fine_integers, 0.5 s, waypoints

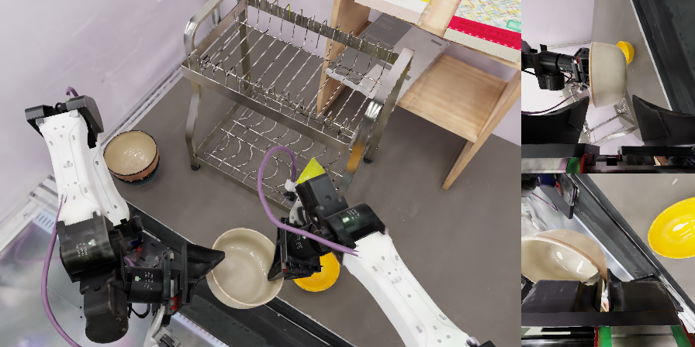R 66 -45 182, -21 51 -83, 50 -67 -54, 8. L -4 49 234, 53 -72 -44, -29 34 -90, 85. Camera -165 -161 984, 43 27 -86, 53 -85 0
6571,-4542,18156,-24411,-7578,703,842,-375,4873,23371,-7906,22988,-14378,8480

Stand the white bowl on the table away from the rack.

9895,-8915,16982,-25226,-7022,212,0,-824,9465,25148,-10016,22331,-14298,8470
